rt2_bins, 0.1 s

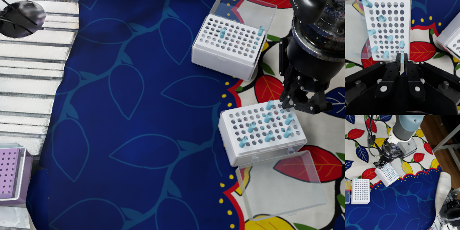R 539 -71 77, 0 0 -100, 29 -96 0, 9. Camera 706 218 564, 3 -45 -89, -100 -7 0

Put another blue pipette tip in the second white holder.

0 128 128 129 127 128 128 255
